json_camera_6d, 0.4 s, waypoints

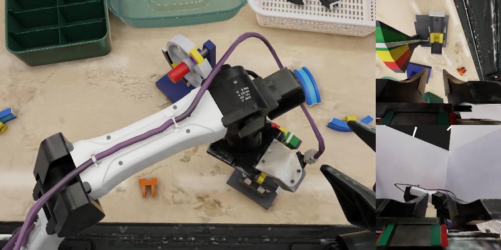R 165 28 391, -71 -59 -38, 56 -81 20, 54. L 86 42 732, 23 42 88, -56 79 -23, 42. Camera 848, -1 -33 -94
{"right": {"position": [0.165, 0.028, 0.391], "rotation": [0.423, 0.072, -0.903, 0.558, -0.806, 0.197], "gripper": 0.054}, "left": {"position": [0.086, 0.042, 0.732], "rotation": [0.794, 0.443, -0.417, -0.564, 0.793, -0.232], "gripper": 0.042}}

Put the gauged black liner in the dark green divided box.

{"right": {"position": [0.165, 0.028, 0.391], "rotation": [0.423, 0.072, -0.903, 0.558, -0.806, 0.196], "gripper": 0.054}, "left": {"position": [0.139, 0.077, 0.711], "rotation": [0.671, 0.280, -0.686, -0.572, 0.785, -0.239], "gripper": 0.042}}
